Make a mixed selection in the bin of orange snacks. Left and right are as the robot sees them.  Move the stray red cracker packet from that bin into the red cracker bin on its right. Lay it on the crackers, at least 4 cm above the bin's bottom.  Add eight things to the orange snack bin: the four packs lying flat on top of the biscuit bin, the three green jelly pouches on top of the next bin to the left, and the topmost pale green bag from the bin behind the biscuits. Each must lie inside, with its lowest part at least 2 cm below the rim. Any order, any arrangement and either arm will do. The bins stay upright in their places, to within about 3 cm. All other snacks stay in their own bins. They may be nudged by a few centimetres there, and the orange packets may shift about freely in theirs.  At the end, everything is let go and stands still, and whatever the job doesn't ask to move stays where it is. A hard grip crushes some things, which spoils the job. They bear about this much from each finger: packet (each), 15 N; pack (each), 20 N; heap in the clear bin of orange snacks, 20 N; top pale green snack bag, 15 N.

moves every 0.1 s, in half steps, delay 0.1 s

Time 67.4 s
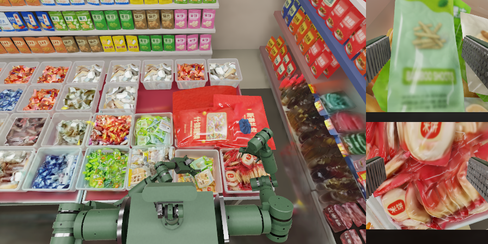C556 R603798376503600505591500459082e619771334 L525827379564572528545495411076e418789305

hold
hold
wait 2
L490486495
L480474491
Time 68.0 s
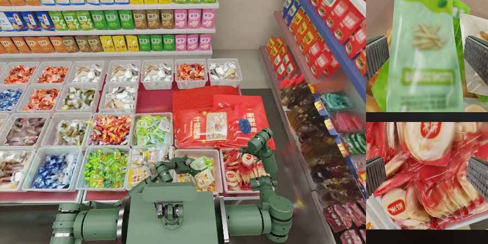C556 R603798376503600505591500459082e619771334 L525826378564572528545495411077e418789305

L475450494500498500500
L470430497498496501500
L464406513498494501500
L458390526497490502500e530470538
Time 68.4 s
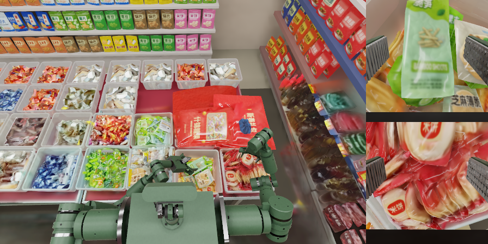C556 R603798376503600505591500459082e619771334 L518814378562573529547495412077e418788307

L436418552497486502508e512472546
L416454576495484503508
L406482587496482505507
L405494590498482504500
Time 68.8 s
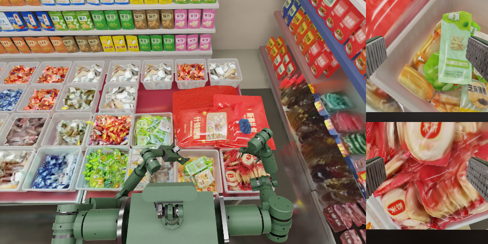C556 R603798376503600505591500459082e619771334 L503800390557576532556493418082e419783316

L406500594496482505500e459480551
L410500598496482505500e459474556
L418498607496480505500
L428500611496478505500
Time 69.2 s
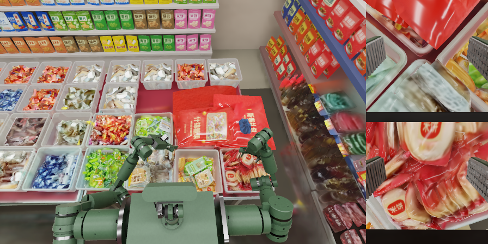C556 R603798376503600505591500459082e619771334 L483800411550579537567492426082e412778327

L438500616498476504500
L445502619498476504500
L449504622498476504500
L451506622498476504500
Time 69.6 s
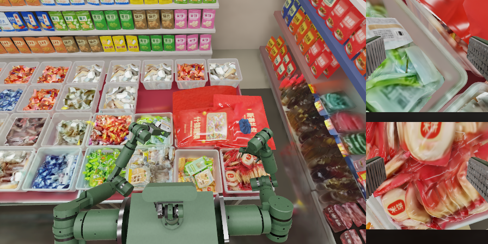C556 R603798376503600505591500459082e619771334 L470801436540581543579493440082e410768337

L463532599499482503500
L474556575499490503500
L483554541
L493538519
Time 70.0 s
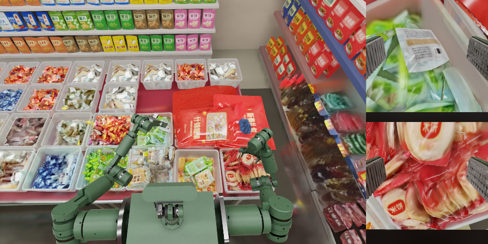C556 R603798376503600505591500459082e619771334 L463810455534582547586494449082e409757345

L499522506
L500504500
hold
hold
